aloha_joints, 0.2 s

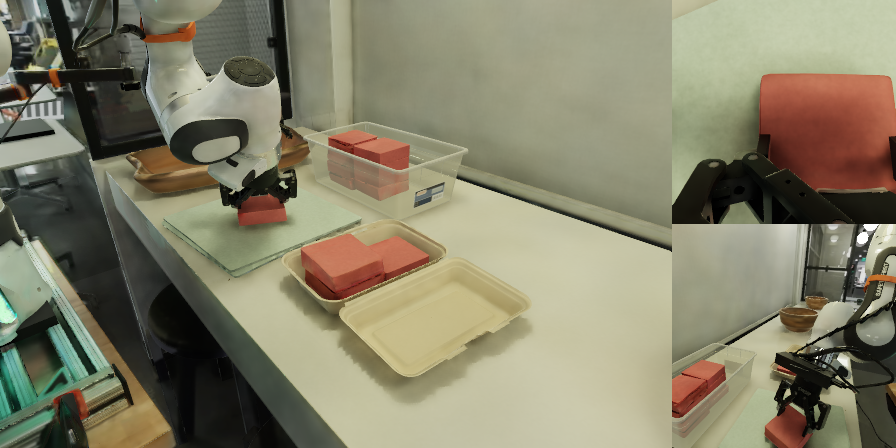R joints -66 42 50 -152 -12 184 106, 454 51 30, 24 47 -85, 88 -48 -2, 78. Camera 25 -689 409, 58 68 -45, 75 -66 -5
[-1.154, 0.729, 0.873, -2.647, -0.215, 3.205, 1.845, 0.88]

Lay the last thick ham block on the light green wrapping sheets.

[-1.153, 0.731, 0.870, -2.661, -0.222, 3.229, 1.837, 0.42]
